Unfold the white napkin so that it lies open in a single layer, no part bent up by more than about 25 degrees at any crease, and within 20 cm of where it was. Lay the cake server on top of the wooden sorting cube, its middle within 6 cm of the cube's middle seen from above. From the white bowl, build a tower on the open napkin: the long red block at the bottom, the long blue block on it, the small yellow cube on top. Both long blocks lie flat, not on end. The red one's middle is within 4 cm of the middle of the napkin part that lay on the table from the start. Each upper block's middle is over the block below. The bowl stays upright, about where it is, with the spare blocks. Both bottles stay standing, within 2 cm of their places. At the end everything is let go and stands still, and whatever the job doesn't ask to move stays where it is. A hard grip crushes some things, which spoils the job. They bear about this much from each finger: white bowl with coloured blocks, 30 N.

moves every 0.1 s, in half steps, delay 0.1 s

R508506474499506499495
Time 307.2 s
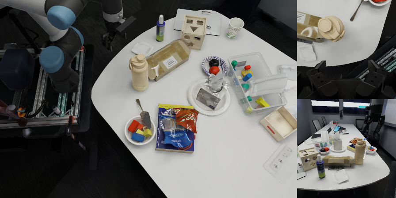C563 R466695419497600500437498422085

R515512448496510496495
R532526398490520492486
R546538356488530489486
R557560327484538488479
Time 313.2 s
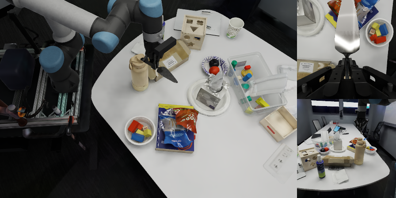C563 R510700397507599487429495430007

R609492722508462509493
R609500725508462509493
R609502725508462509493
R607506726508464509493
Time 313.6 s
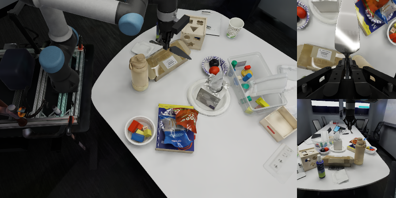C563 R523699422504599491441495420007

R607510726507466507493
R609520725507466507493
R608528724507466507493
R608544721508464509493
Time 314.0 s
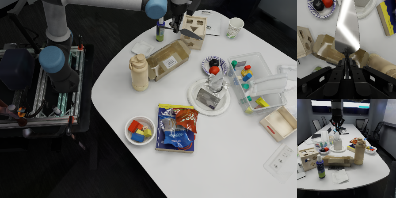C563 R536700448502600494453495412007

R607560716508462509493
R606580709509462510493
R603598703509460510493
R595620686509462510493
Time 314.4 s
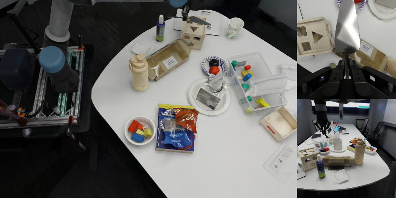C563 R549707474498600497467497406007

R589638673508462509493
R567646634507472507493
R547648597506482503493
R529612562504490502493
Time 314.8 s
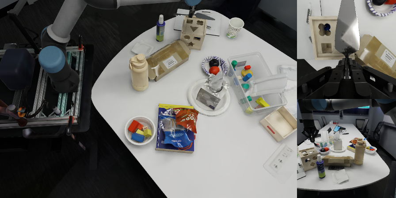C563 R560722494495600500481499402007

R517576536503494500493
R507542520
R502522511
R501512507
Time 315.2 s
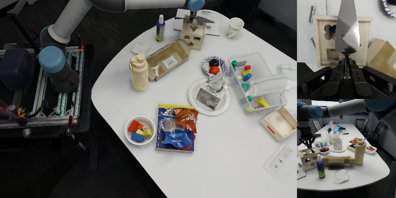C563 R563733499494600501484500401007

R500506506
R500504506
R498502504
hold
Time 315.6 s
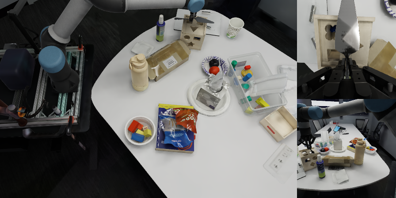C563 R563734499494600501485500401007

hold
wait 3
R504512502
R507526505
R508538509
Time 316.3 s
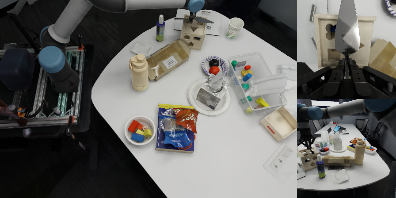C563 R563735500494600501485500401007

R509546510500498500493
R508542509
R505536506
R503530503
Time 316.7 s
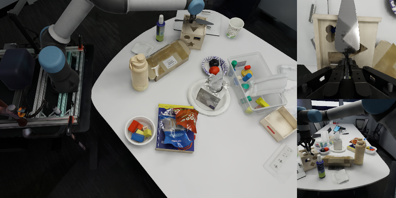C563 R564739501494600501486500401007

R501526501
R501518501
R500512500
R500508500500500500523
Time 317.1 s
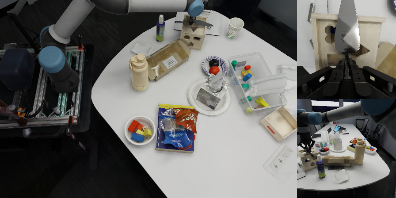C563 R564742501494600501486500401007

R500506500500500500523
R500504500500500500523
R500504500500500500523
R500502500500500500514
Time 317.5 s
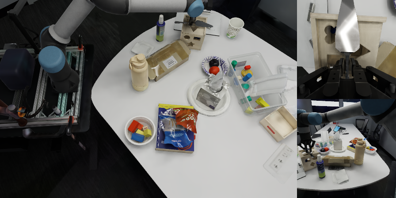C563 R564743501494600501486500401023

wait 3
R500478500499502499500
R500454500499506499500
R497408500499512499500
R493364498497518497500
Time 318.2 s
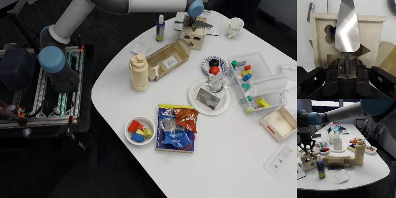C563 R564742501494600501485500401030

R462340491497526497508
R429330484496530496508
R378360473496534496511
R338394463496534496511
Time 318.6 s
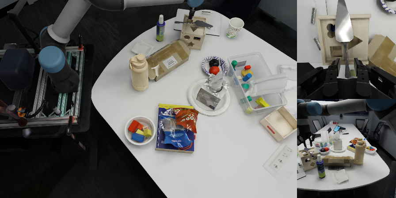C563 R560726501495600500476499403033

R307430456496534496508
R286458451496534496506
R276474449496532496507
R272484447496532496506
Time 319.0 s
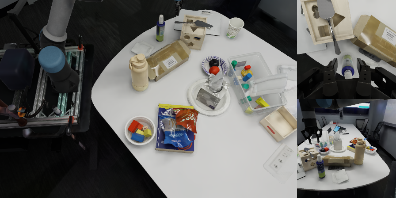C563 R539717496496600499463498407042

R272504447496534496507
R275522448496534496506
R296562453496528496505
R317598458497522497500
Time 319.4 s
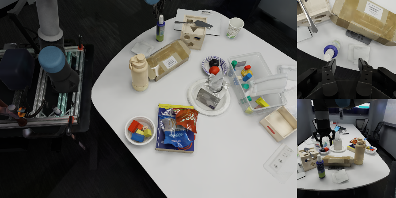C563 R512718490496600498451496413048

R354636467497514497500
R387664473499508499500
R415684480
R433696482
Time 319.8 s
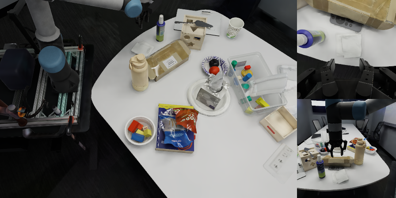C563 R493733486497600497445496417051

R454652488
R471604491
R483558493
R492526497
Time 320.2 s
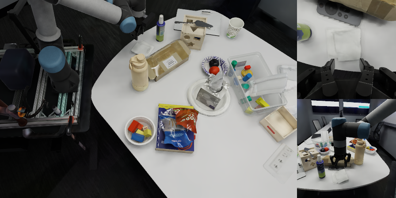C563 R487752484497600497444496417051

R497510497
hold
hold
hold
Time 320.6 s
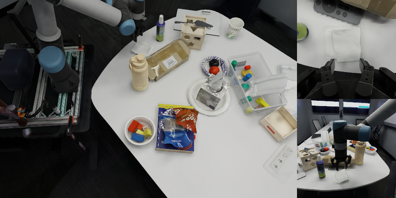C563 R486755484497600497444496417051

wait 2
R508512500497500500500
R517524501494498503500
R534550502491496505500
R547572504485492508500
R548584505485492508500
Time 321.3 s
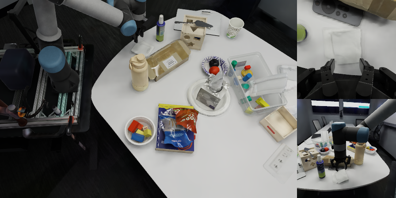C563 R488758484496600495445494417051

R545592505487492509500
R534588505490494507500
R524584503496496504500
R514560504
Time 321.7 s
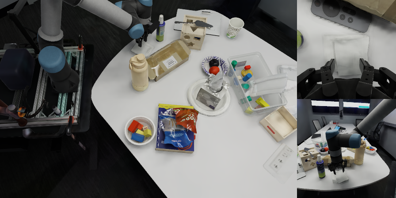C563 R493768484493599489447487416051

R508540503
R504522502
R504512502
R503506500
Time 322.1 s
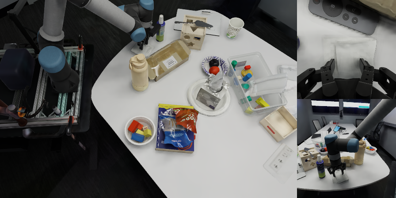C563 R494774484493599488448486416051

hold
hold
hold
hold
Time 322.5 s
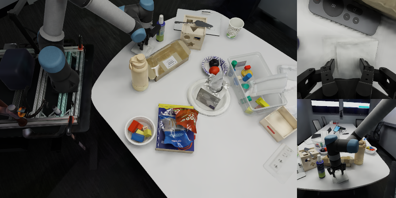C563 R494775484493599489448486416051

R500500500
R500502500
hold
R500504500
R500506500
R500506500
R500506500
R499508499
R499508499
R497508500
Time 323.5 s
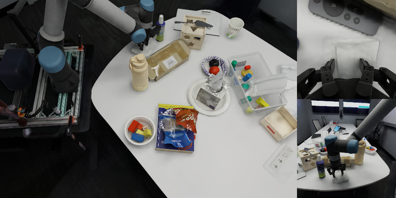C563 R494775484493599489448486416051

R497508500
R497506500
R497506500
R497508500
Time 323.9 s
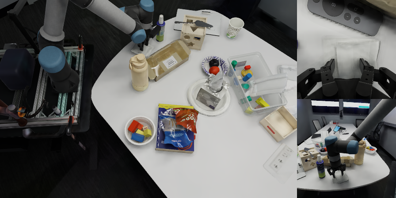C563 R494776484493599489448487416051

R500500500
hold
hold
hold
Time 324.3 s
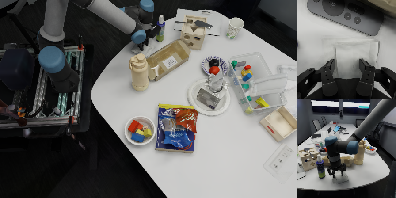C563 R494777484493599489448487416051

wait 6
R499496501
R499496501499500499492
R499496501499500499492
R499498501499500499483
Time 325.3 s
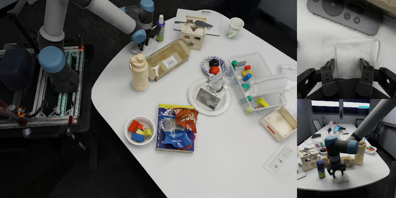C563 R494776484492599489448486416051

R499498501500500500483
R499496501500498500481
R499496501500498500482
R497496500500498500481
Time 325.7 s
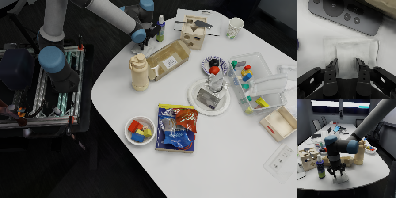C563 R494776484493599488448486416035

R497494500500500500483
R497492500500500500480
R497492500500500500483
R496490498499500501481
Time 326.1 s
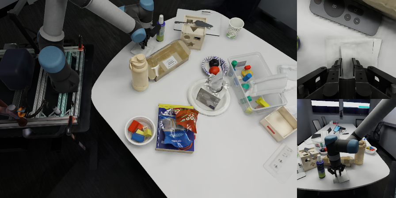C563 R494775485493599489448487416019

R496490498499500501483
R494484497499500501487
R495480494499500501489
R491470490500500500490
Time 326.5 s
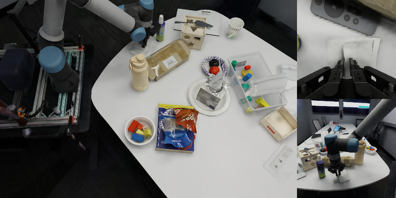C563 R494773485493599488448487416010

R489462485501500501491
R489468485501500501492
R492478488501500501493
R495488491501500501494
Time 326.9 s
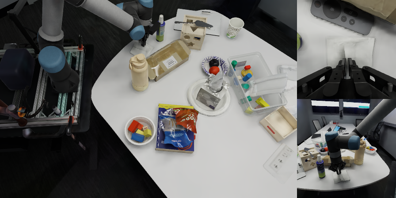C563 R493769483493599488448487416006

R496496496499500501495
R496500496
R497502497
hold
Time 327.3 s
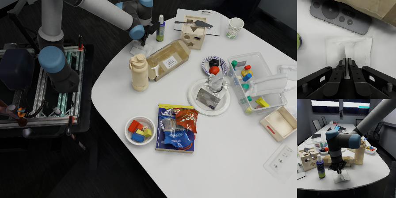C563 R493768483493599488448486416005

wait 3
R491486484506500497495
R482470471509500495495
R470454452516502491495
R461442439520504487496
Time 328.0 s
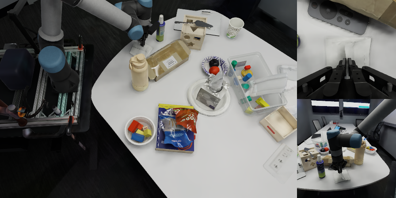C563 R492766481494599490448488416004

R451442428525508483496
R446446422528512480497
R438460419529518479500
R431472417532522476500
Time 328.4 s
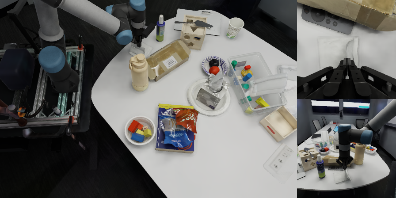C563 R487759473500600499445499417002

R425490420532526476500
R420506424533528473499
R421526431533528473499
R422542438533526473499
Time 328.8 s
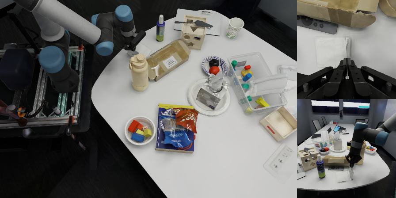C563 R478757463510599512437516424002

R432548451528520475499
R443548460525514477499
R460534474516508482499
R475524485512504489498
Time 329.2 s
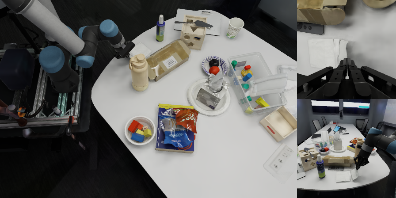C563 R470762456522595522433531433002

R485514492506502495498
R492508497
R496504498
hold
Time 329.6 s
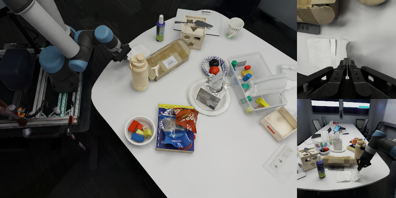C563 R468764455526593525433536435002

hold
hold
hold
hold
R501500501500500500517
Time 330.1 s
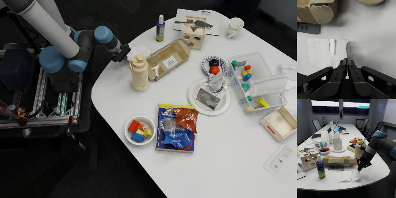C563 R467765455526593525433536435002

R501500501500500500517
R501500501500500500517
R501500501500500500517
R507482505494500505517
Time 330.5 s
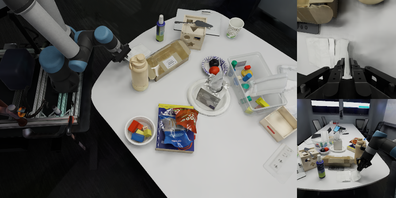C563 R467765455525593525433536435015

R510464508487500512511
R531462528473500527540
R553464549460500539540
R563494561457500542540
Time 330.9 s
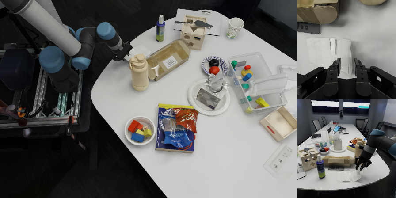C563 R469763456520596521431529433028

R569522570457500542540
R550552552467500529540
R531574534478500520528
R511584512485500511520
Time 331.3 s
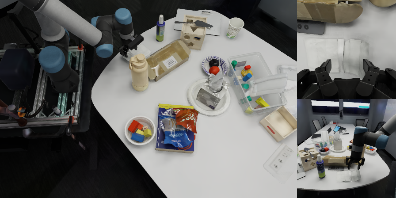C563 R476764463504600505429506430067

R496588496493500504517
R491576490496500501506
R489562488
R491548490
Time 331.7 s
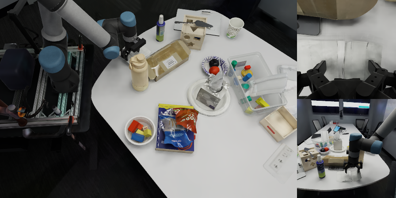C563 R477774464501600501428501430085

R492536491
R495524494
R496516496
R499510496
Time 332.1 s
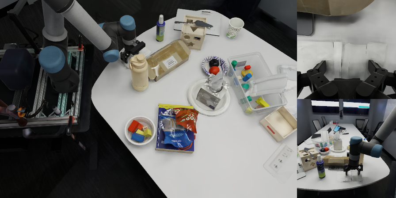C563 R476778463501600500428501430085

R499506496
R499504496
R499502496
R499500496
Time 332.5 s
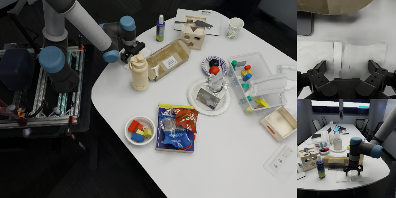C563 R476779463501600500428501430085

hold
hold
hold
hold
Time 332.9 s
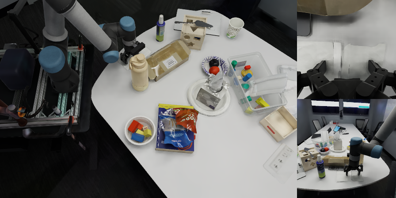C563 R475780463500600500428500430085

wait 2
R500478500
R500456500
R500414500
R501376499
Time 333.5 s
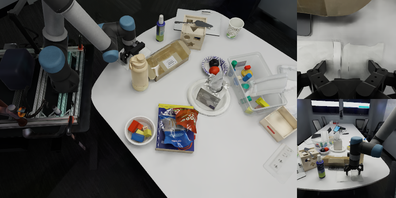C563 R475777463500600500428500430085

R503332494500496500500
R503300492
R502278487500492500500
R502264485500492500500
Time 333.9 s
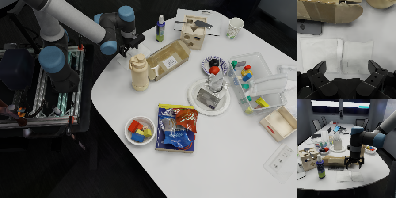C563 R475760462500600500429500429085

R500258479500490500495
R500254476500490500495
R500260452500490500493
R501268429500490500490
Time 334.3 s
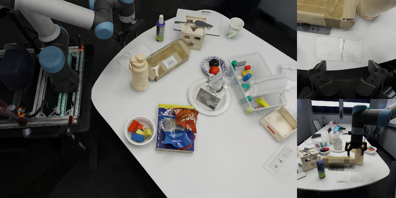C563 R476732460500600500432500427083

R503302384500490500495
R504332346501488499500
R507382311501490499500
R507420287501490499500
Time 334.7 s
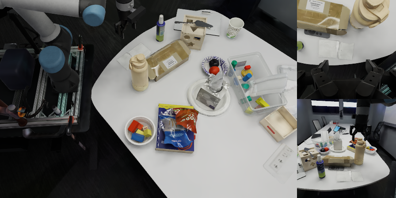C563 R476708448499600500435500424076

R507454272501490499500
R508476264500490500500
R508498261500490500496
R509514260500490500500
